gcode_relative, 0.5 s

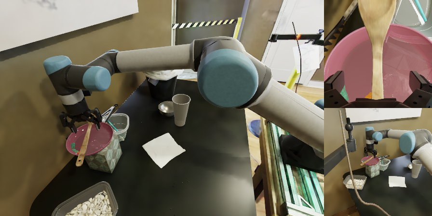R 834 259 176, 0 0 -100, -84 -54 0, 85. Camera 346 562 637, 33 -73 -60, -92 -39 -3

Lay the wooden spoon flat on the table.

G91 G1 X-0.3 Y-0.1 Z0.0
